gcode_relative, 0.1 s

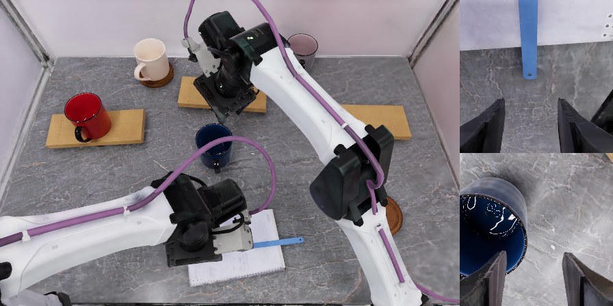R 436 5 133, 31 26 -91, 65 -76 0, 42. L 144 101 61, 0 1 -100, -99 -12 0, 36. Camera 1 -5 718, 49 0 -87, 0 -100 -1

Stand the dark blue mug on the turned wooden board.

T1 G91 G1 X0.0 Y0.0 Z0.0 A0.0 B0.0 C0.0 S42.1
T2 G91 G1 X0.0 Y0.0 Z0.0 A0.0 B0.0 C0.0 S36.4
